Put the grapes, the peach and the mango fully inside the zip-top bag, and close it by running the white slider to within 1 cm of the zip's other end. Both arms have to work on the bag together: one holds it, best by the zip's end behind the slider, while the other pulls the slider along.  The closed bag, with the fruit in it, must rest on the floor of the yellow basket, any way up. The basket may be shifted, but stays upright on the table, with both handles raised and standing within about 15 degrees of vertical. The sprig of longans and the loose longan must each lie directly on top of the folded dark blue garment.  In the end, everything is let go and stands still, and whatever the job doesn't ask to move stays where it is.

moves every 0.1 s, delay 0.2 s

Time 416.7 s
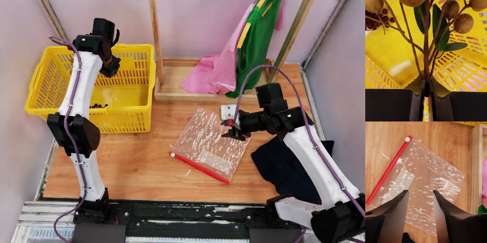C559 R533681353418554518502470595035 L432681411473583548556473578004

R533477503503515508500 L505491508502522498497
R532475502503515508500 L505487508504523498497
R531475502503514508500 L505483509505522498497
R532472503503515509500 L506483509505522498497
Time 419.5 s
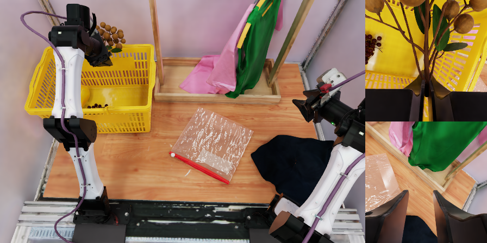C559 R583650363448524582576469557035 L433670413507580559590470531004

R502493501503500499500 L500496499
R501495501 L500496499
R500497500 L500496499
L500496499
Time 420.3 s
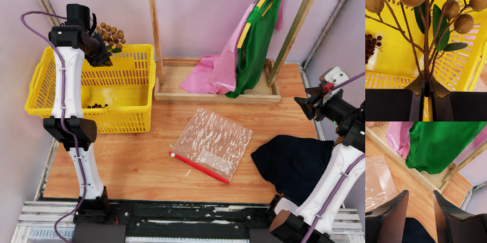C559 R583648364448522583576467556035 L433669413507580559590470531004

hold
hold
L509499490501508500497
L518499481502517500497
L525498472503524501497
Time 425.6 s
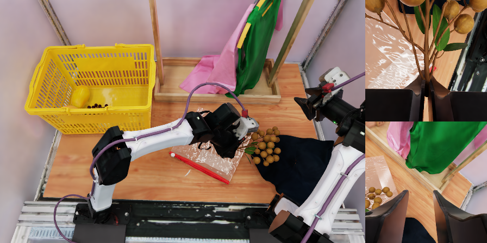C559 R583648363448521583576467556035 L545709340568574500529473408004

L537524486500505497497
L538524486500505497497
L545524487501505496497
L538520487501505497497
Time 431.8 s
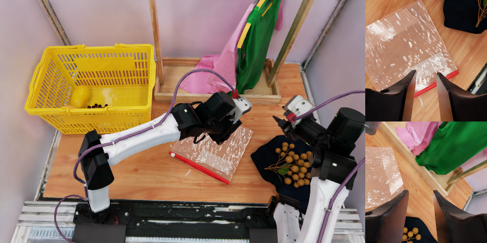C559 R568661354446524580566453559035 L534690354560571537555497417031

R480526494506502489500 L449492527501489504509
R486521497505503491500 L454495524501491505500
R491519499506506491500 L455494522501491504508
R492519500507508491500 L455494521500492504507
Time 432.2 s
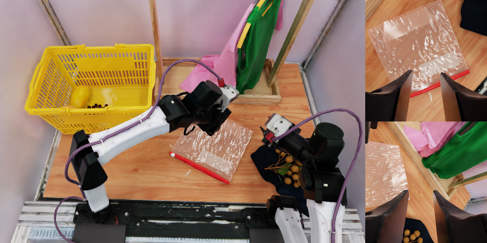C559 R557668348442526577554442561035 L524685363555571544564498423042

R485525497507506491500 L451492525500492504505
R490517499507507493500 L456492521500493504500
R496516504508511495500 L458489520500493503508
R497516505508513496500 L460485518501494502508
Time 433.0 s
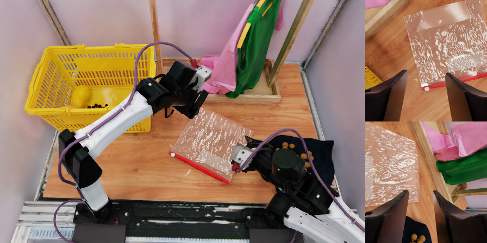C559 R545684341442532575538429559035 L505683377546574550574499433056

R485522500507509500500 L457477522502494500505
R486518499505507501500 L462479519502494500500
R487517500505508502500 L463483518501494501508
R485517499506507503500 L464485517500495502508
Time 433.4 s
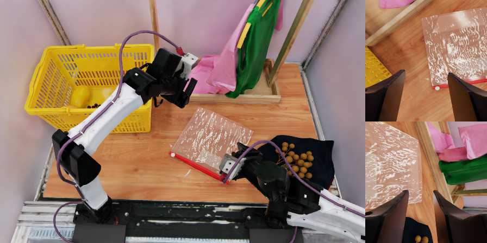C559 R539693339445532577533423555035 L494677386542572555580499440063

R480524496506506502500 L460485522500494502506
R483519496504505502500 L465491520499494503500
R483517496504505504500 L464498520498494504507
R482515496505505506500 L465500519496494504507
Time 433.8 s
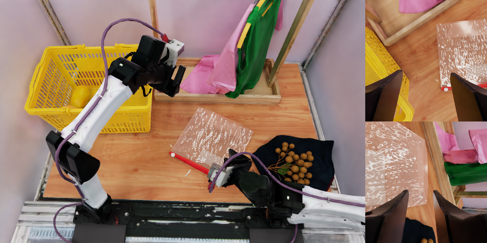C559 R535701337448533579529420552035 L487671391540570559583499444070

R478523493505504505500 L460497523497493503505
R482516493504503505500 L465496519498494502500
R482518494504504505500 L462498515497494503507
R481517493504504506500 L462499512496495503507
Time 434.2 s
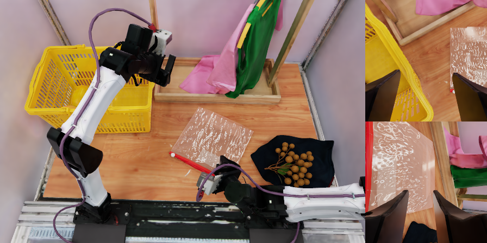C559 R529709335449533579524417550035 L478668399535570562587499451077

R476521491505504507500 L456497516496493503505
R482516493504503506500 L463501512497494503500
R483516493504503507500 L461504507496494503500
R481512493504503510500 L460506503495495503500
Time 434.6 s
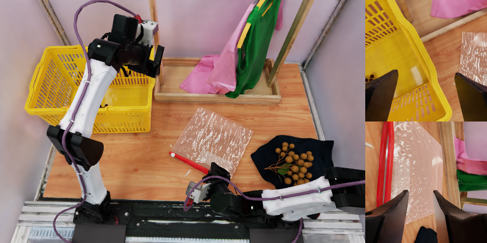C559 R522719332451535580517414548035 L468665405531570564590499457083

R476520490504503507500 L453504505495494503500
R482514492503503506500 L458503505496494502500
R486498496502504510500 L458505502495494502500
R489484499501504514500 L459507499494495502500
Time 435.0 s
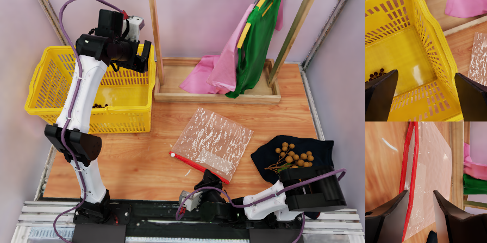C559 R518729329452536580511412546035 L456665408526572565593499463083

R492484500501504512500 L453506500494495502500
R496488499502503509500 L459506500495495502500
R497489500502503508500 L458508499495495503500
R497490499501503507500 L459509498495496502500
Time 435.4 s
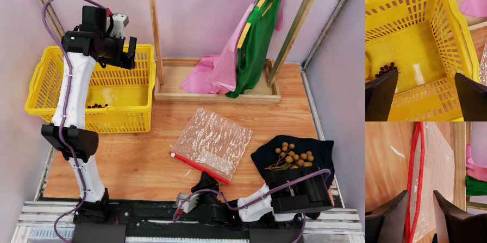C559 R515730329451533581515412545035 L445664410521573565595499470083

R499494500501502505500 L453508500495495502500
R500496500 L460507500495496502500
R500498500 L459511499495496502500
L462517497495498501500
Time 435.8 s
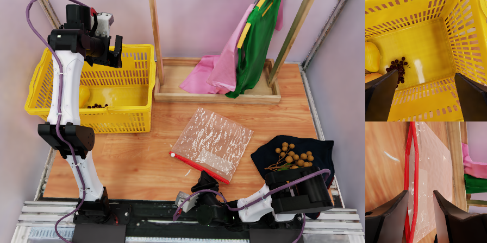C559 R514727329451529582522413544035 L432665411516575564597499476083

L457520497495498501500
L464519497495498501500
L465522498497499501500
L468528501497502500500
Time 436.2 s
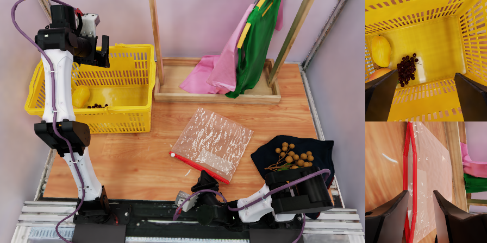C559 R514727329451528583523413543035 L421667412513576563598500481083

R501502500 L464533501497502500500
R501502500 L467520500
R501502500 L469515501
R501502500 L477512500502502501500
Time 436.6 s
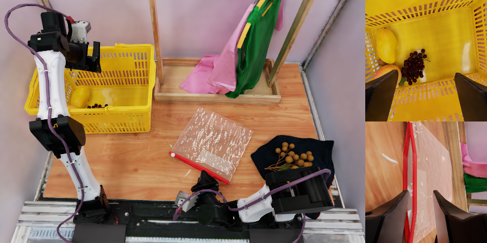C559 R514727329451528583523413543035 L411676412512579560598498482083

R501502500 L480512499502503501500
R501502500 L480511497
L482509496
L485507495
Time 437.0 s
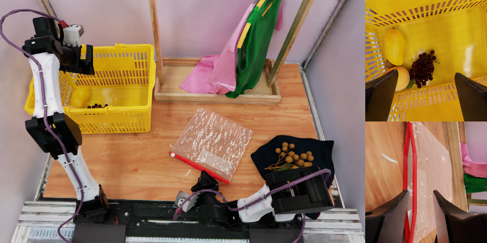C559 R514727329451528583523413543035 L405680413512579561598499482083

L488505495
L489507494
L489507494
L488508494
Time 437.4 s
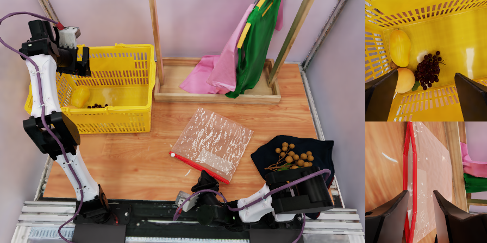C559 R515727329451528583523413543035 L401682414512578562598500481083

L489507493
L492507493
L494507493
L496506493
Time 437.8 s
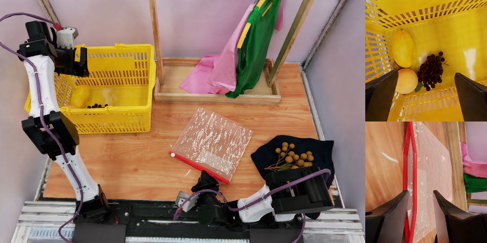C559 R515727329451528583523413543035 L399682414512577562598500481083

L496506493
L496506493
L496504493
L497499495
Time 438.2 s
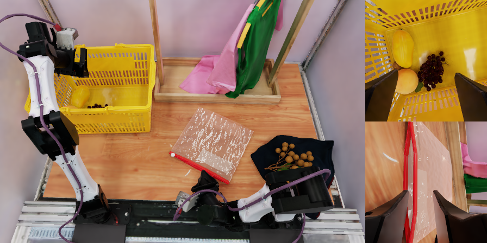C559 R514727329451528582523413543035 L399684414513578562598500480083

L500495497
L502494498
L502494498
L501495500
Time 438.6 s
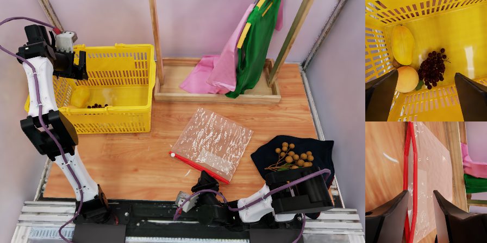C559 R514727329451528582523413543035 L397685412513579560598499480083

hold
hold
hold
hold
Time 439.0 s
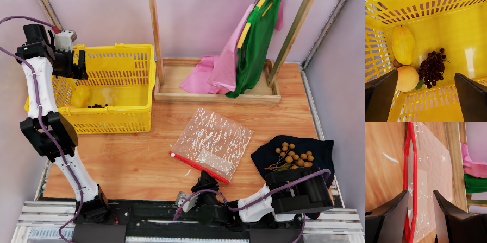C559 R514727329451528582523413543035 L398684412513578561598499480083

hold
R504509505 L497511502498498507500
R508517510500501500500 L494520503496496514500
R510519514 L489529504494494521500
R507512516 L488531504494494526500
R501500515499501506500 L485528505496494529500
R498495513499500507500 L481524504497493530500
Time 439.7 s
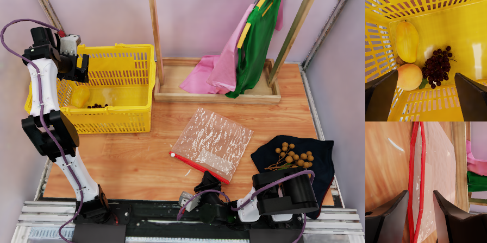C559 R518734331453531583518411543035 L397690412504582557598508482083

R499494512500499505500 L479526504499493526500
R501496511500499503500 L479527505500493522500
R501497509 L481524504501494516500
R498497506 L484520504502496512500
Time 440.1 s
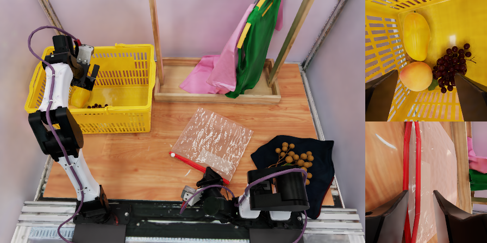C559 R520734336453530583521412543035 L394703413483584551594530483083

R497497503 L488517505504497508500
R497498502 L491518504503498506500
R498498502 L493516502502498505500
R499499502 L493510503502498504500
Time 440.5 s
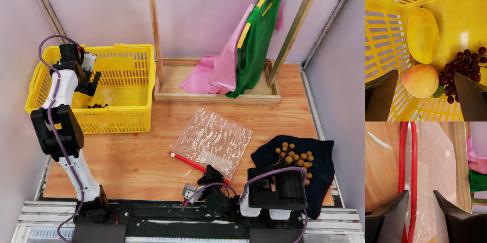C559 R520733337452530583521413544035 L392710413476583551592536485083

R499499502 L493509502502498504500
L493510500501498504500
L494513498500498503500
L494513498499498503500
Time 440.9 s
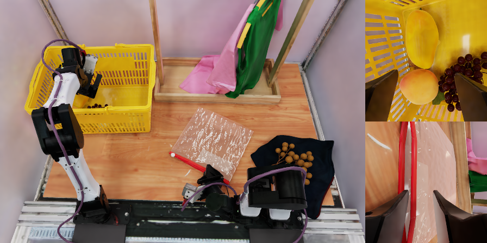C559 R520733337452529583522413544035 L391713414475581553592537486083

L494512498499498503500
L495510498499498503500
L495510497499498503500
L495509497498498503500
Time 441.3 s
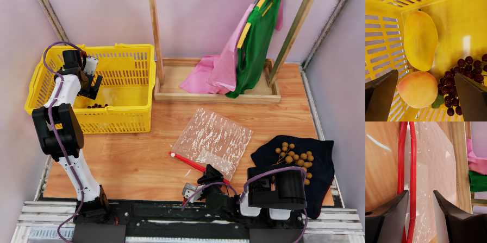C559 R520733337452529583522413544035 L391715414475581554591538486083

L495508497498498503500
L495507497498498503500
L495507497498498503500
L496507497498498502500
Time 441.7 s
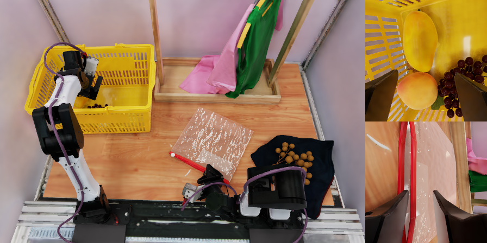C559 R520733337452529583522413544035 L391715414475580554591538486083

L498507497
L499506498
L500505499
L500505499
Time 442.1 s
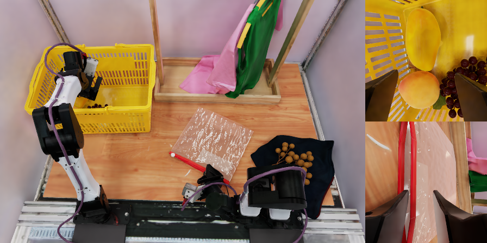C559 R520733337452529583522413544035 L390716414472580553591540487083

L500504500
L501504500
L501503500
hold
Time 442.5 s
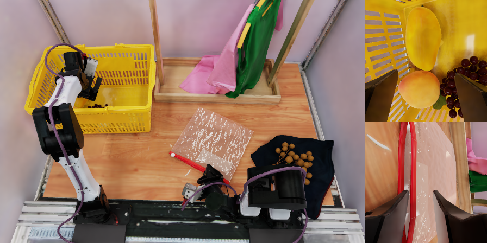C559 R520733337452529583522413544035 L389717413472580552591540487083

hold
hold
hold
R500499500500500501465
R500499500500500501465
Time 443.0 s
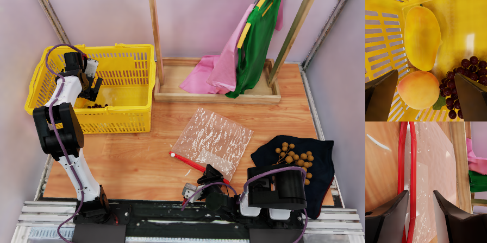C559 R520733337452529583522413544035 L389717413472581552591540487083

R500499500500500501478
hold
hold
hold
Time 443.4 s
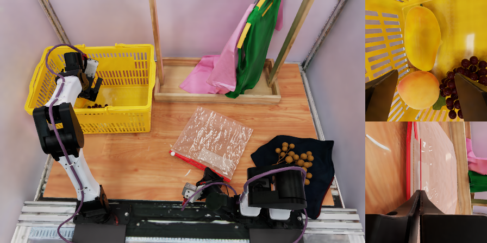C559 R520733337452529583522413544001 L389717413472581552591540487083

R501487501494499504499 L494511505500498499500
R502475503488499508499 L487523509500496499500
R504464504483499512499 L482532514500494498500
R505464503480498512499 L477533516501493498500
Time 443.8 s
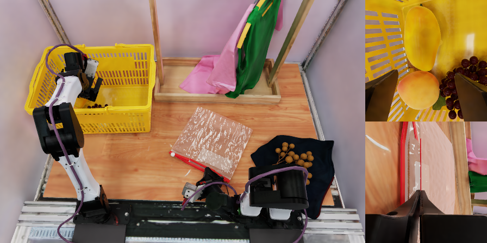C559 R520730338451529582525415546001 L389719414472581551591540486083

R509479502476495506499 L476523518503494499500
R513489502474493502499 L478511522506496500500
R514490502472492502499 L481508518505497501500
R511487501471491505499 L483508515505498501500
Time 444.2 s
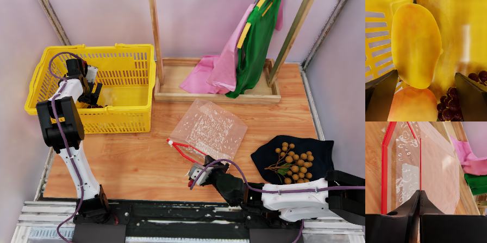C559 R520712342445527579544429555001 L385731415472584547592537489083

R509485501471491507499 L488502512504499501500
R508484501471490508499 L491499509503499501500
R504492495476490506499 L493497506
R503493495479490506499 L494497505
